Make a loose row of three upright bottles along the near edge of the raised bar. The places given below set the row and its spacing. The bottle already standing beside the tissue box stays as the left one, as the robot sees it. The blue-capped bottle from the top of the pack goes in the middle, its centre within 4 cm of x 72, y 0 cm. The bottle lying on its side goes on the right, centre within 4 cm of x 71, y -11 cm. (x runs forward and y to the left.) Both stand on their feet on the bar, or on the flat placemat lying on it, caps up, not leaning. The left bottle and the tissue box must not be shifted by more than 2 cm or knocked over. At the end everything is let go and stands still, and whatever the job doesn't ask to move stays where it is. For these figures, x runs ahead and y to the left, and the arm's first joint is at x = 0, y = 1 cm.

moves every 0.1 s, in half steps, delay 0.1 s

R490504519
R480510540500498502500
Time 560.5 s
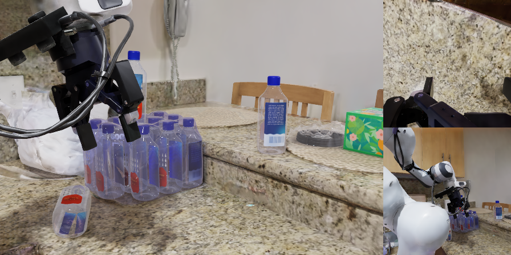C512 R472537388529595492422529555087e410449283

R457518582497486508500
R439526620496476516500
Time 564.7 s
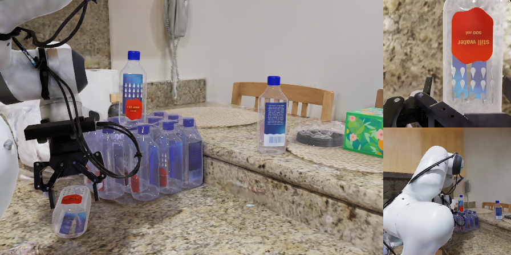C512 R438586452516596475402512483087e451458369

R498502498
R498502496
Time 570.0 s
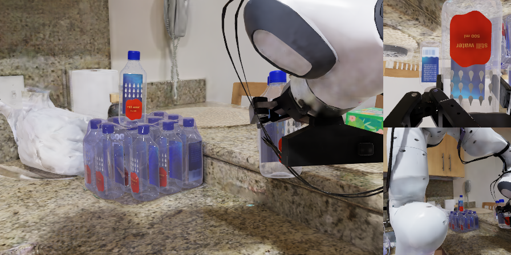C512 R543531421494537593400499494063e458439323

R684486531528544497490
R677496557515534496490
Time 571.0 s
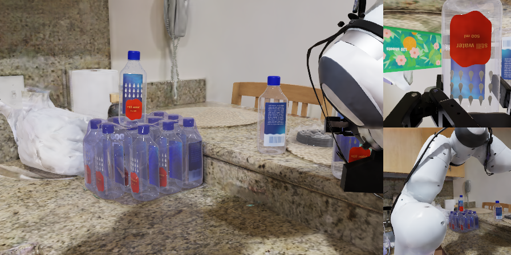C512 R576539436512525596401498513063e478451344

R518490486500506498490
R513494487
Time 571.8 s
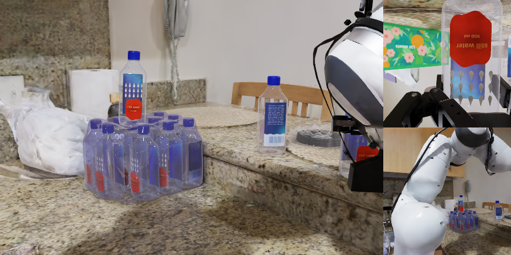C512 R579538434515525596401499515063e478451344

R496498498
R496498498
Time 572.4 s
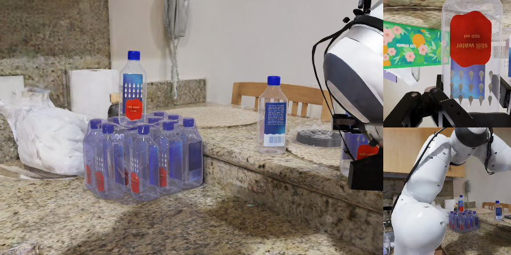C512 R579537434515525596401499516063e478451343

hold
hold
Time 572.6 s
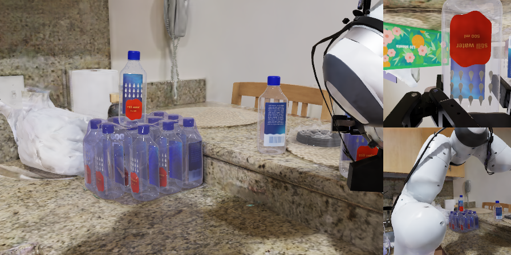C512 R579538434515525596401499516063e478451343

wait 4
R500508500
R500514500
R500516502
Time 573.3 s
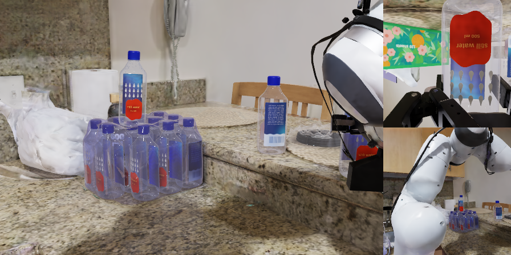C512 R579538434515525596401499516063e478451343

R502520502
R502522504
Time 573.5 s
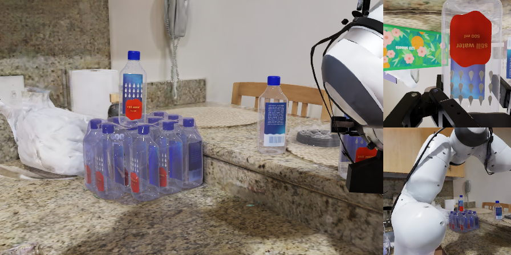C512 R578538434515525596401499516063e478451343

R504522504
R506526505
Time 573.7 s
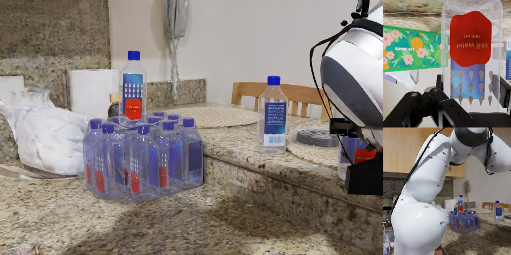C512 R578539434515525596401499516063e478451343

R508528505
R510528505
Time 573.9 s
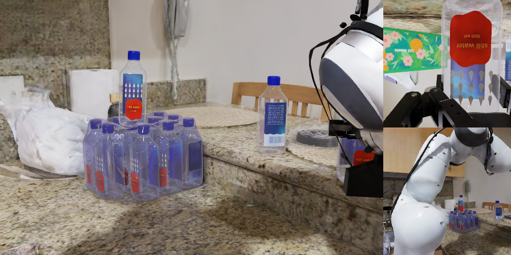C512 R578540434515525595401499516063e478451343

R510532505
R508538503
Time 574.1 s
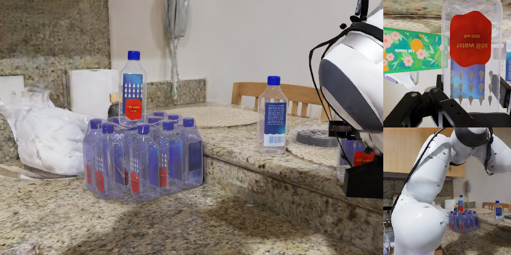C512 R578540434516525596401499516063e478451343

R500500500500500500490
hold
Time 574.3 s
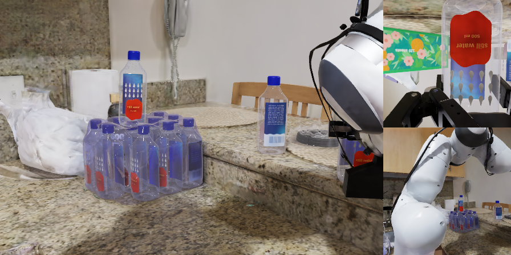C512 R578540434516525596401500517063e478451344

hold
hold
R500502500500500500524
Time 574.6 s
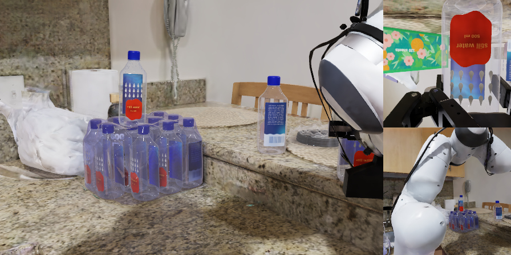C512 R578540434516525596401500517063e478451344

R500502498500500500524
R500500498500500500524
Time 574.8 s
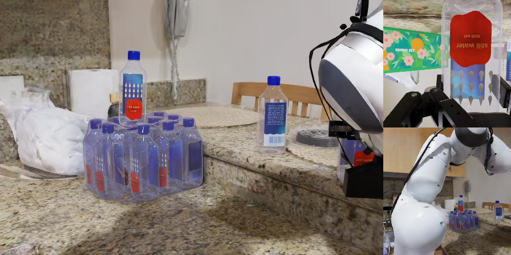C512 R578540434516525596401500517069e478451344

R500500498500500500518
R496494477500500500510
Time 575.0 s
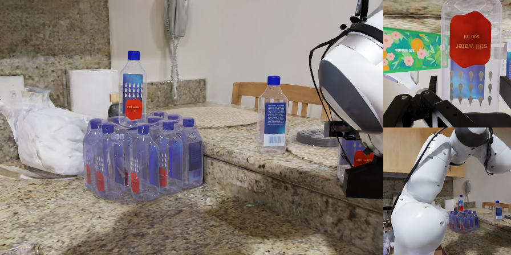C512 R578540434516525596401500517086e478451343

R492490457
R483478412
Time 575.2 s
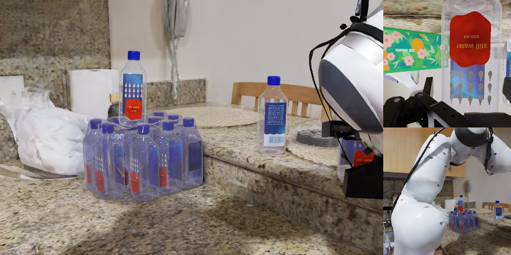C512 R578540432517525595402499517087e478450342

R473466376
R435446376
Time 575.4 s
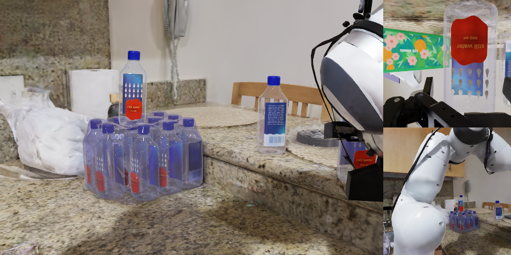C512 R577539425517526595402500518087e476448339

R395426392
R355422461492496503500
